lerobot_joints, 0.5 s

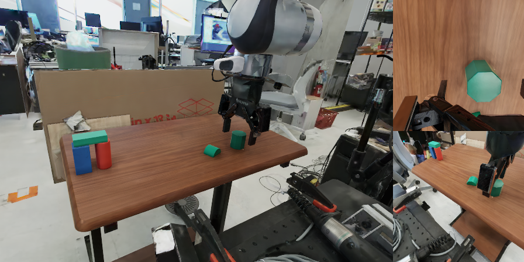R joints -23 22 13 -132 -9 153 -100, 518 -76 28, -1 2 -100, -99 -12 1, 88. Camera 115 314 275, 77 -49 -40, -51 -86 8
{"j1.pos": -23.2, "j2.pos": 22.5, "j3.pos": 13.4, "j4.pos": -131.6, "j5.pos": -8.7, "j6.pos": 153.1, "j7.pos": -99.7, "grip.pos": 100}

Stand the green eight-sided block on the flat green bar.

{"j1.pos": -22.3, "j2.pos": 23.1, "j3.pos": 12.2, "j4.pos": -131.2, "j5.pos": -10.7, "j6.pos": 153.9, "j7.pos": -98.7, "grip.pos": 50}
